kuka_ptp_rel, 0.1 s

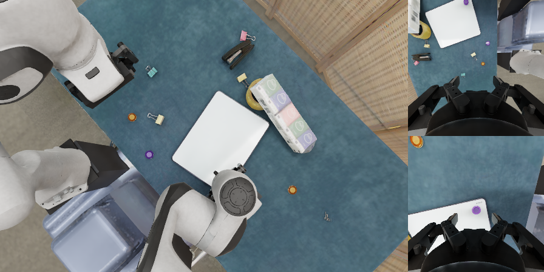R joints 15 4 5 -155 -1 159 61, 386 -108 61, 0 0 -100, -100 -9 0, 85. L joints -1 -42 0 -153 0 112 45, 328 248 304, 0 1 -100, -100 1 0, 85. Camera 376 -20 841, 7 8 -99, 78 -62 0

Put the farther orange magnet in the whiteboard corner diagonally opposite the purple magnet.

R: PTP_REL {A1 0.01, A2 -0.07, A3 -0.01, A4 0.08, A5 -0.02, A6 -0.05, A7 -0.01}
R: GRIP(84.8)
